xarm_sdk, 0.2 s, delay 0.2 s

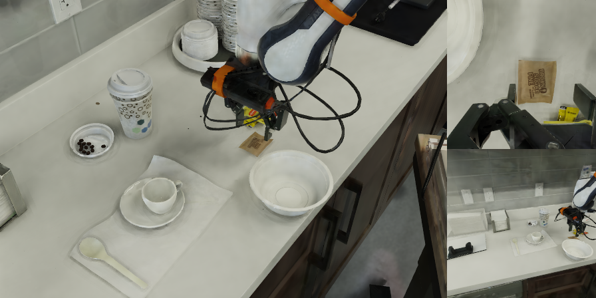R 473 -119 44, 0 0 -100, 90 -44 0, 64. Camera 407 663 754, 12 -70 -70, -99 -16 0
arm.set_servo_cartesian([472.8, -118.5, 44.0, 179.7, 0.0, 64.2])
arm.set_gripper_position(640)

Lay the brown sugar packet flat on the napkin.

arm.set_servo_cartesian([469.8, -116.0, 43.4, 179.8, 0.1, 63.6])
arm.set_gripper_position(641)
